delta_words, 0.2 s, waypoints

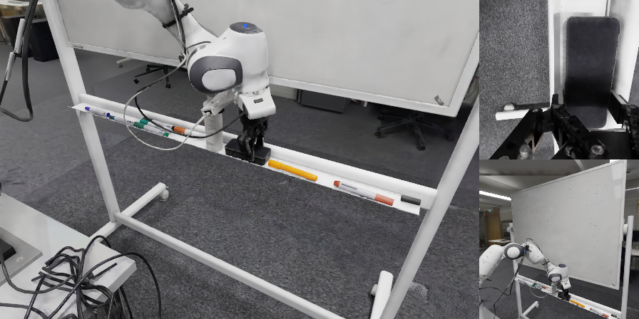R 45 458 736, 9 98 16, 48 -19 86, 53. Camera 479, 0 55 83, 100 0 0

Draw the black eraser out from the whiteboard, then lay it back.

R left 1 tipaway 0 open 35
